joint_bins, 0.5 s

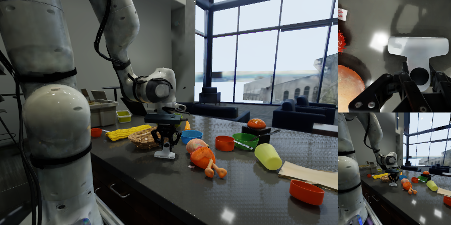R joints -14 -6 20 -157 5 152 -26, 394 35 26, 0 0 -100, -46 89 0, 32. Camera -112 -431 337, 73 65 -20, 66 -75 -2

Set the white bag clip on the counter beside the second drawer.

127 133 129 128 125 133 131 1
